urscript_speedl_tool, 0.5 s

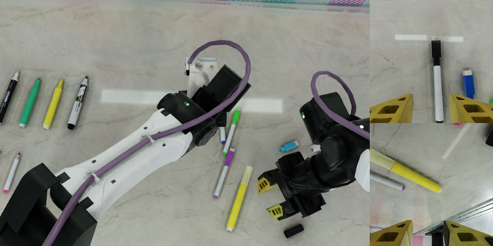R 154 658 97, -47 86 -20, 38 0 -92, 27. L 33 701 311, 3 81 58, 100 -1 -3, 32. Camera 755, 0 94 35, 100 0 0

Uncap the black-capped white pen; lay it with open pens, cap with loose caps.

speedl(in_tool([0.000, 0.000, 0.000, 0.00, 0.00, 0.00]), a=5) # right
rq_move(180) # right
speedl(in_tool([-0.014, 0.011, 0.018, 0.01, 0.00, -0.01]), a=5) # left
rq_move(167) # left
